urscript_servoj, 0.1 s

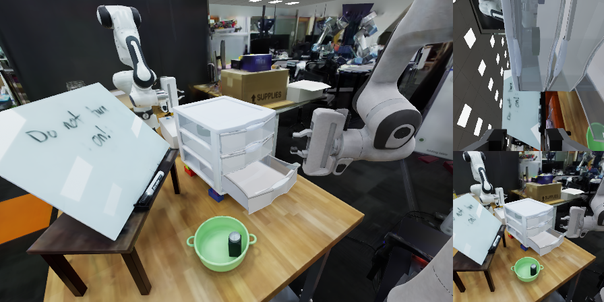R joints -9 9 -29 -157 92 86 -30, 389 -42 271, 63 78 0, 0 0 -100, 31. Camera 74 387 536, 74 -45 -50, -54 -84 -3
servoj([-0.1610, 0.1582, -0.4999, -2.7362, 1.6125, 1.5041, -0.5207])
rq_move(153)

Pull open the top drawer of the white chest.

servoj([-0.1161, 0.1630, -0.4524, -2.6952, 1.7022, 1.5398, -0.4769])
rq_move(146)
